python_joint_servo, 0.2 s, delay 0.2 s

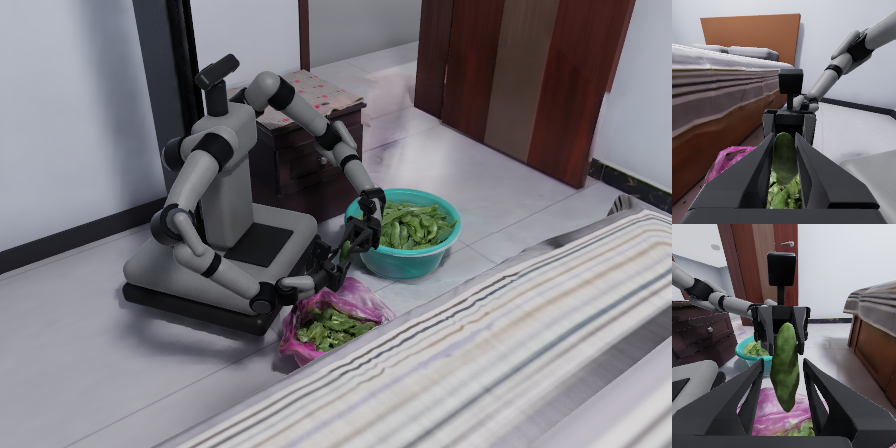R joints -26 73 -59 -100 68 -42 -54, 409 -159 347, 34 94 8, 94 -34 -9, 47. L joints -40 23 -58 -84 49 -9 -58, 416 -155 375, -26 -97 1, -96 26 10, 26. Camera 827 -1398 1346, -27 78 -56, 94 33 0
right.servo_j([-0.459, 1.267, -1.032, -1.745, 1.192, -0.734, -0.934])
right.gripper.move(0.047)
left.servo_j([-0.695, 0.409, -1.007, -1.462, 0.859, -0.154, -1.015])
left.gripper.move(0.026)

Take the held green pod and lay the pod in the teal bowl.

right.servo_j([-0.566, 1.423, -1.104, -1.809, 1.023, -0.595, -0.777])
right.gripper.move(0.048)
left.servo_j([-0.778, 0.585, -0.988, -1.485, 0.840, -0.110, -1.126])
left.gripper.move(0.023)
